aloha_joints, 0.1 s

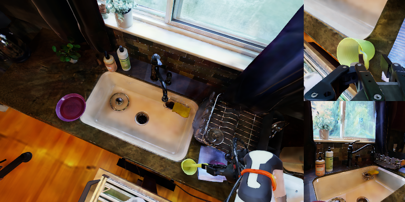R joints -26 11 -18 -124 24 101 97, 361 -224 122, -9 58 -81, 38 -73 -57, 34. Camera 306 55 912, 31 13 -94, 41 -91 1
[-0.462, 0.193, -0.315, -2.156, 0.423, 1.770, 1.691, 0.37]

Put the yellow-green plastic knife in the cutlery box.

[-0.454, 0.177, -0.311, -2.178, 0.421, 1.779, 1.694, 0.37]
